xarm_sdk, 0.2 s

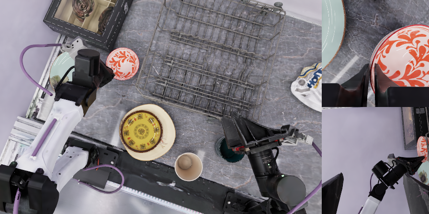R 242 -69 302, 82 57 -5, -7 1 -100, 79. L 301 329 81, 58 19 -79, 68 -64 35, 5. Camera 149 86 878, 11 4 -99, 32 -95 0
right.set_servo_cartesian([242.0, -69.0, 301.7, -93.0, 2.8, -55.5])
right.set_gripper_position(791)
left.set_servo_cartesian([300.6, 328.7, 81.3, 156.0, -30.3, 59.5])
left.set_gripper_position(54)

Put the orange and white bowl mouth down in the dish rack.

right.set_gripper_position(783)
left.set_servo_cartesian([279.2, 309.6, 140.6, 152.3, -17.2, 63.4])
left.set_gripper_position(0)
